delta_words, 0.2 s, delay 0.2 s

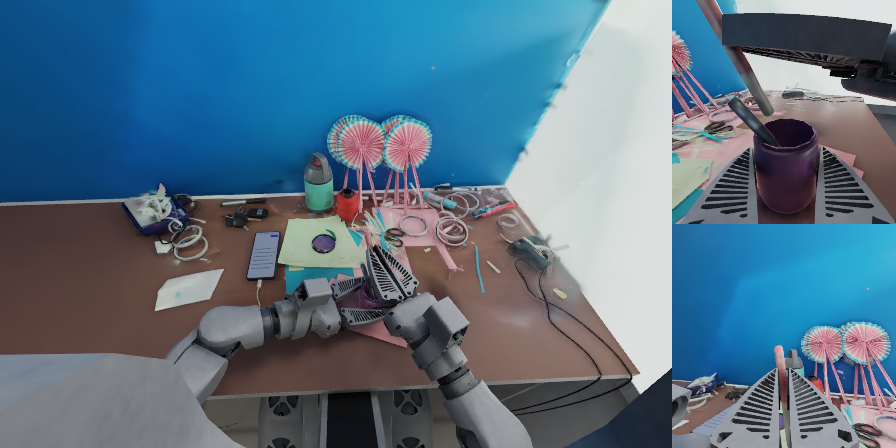R 77 449 331, -44 -15 88, 88 9 46, 11. L 93 579 302, 89 29 36, 38 0 -93, 82. Base. Head 0 47. Camera 627, 0 74 68, 100 0 0

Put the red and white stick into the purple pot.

R right 3 down 13 near 5 tipaway 0 close 5 L right 0 tipaway 0 close 40 B500500500 E500499
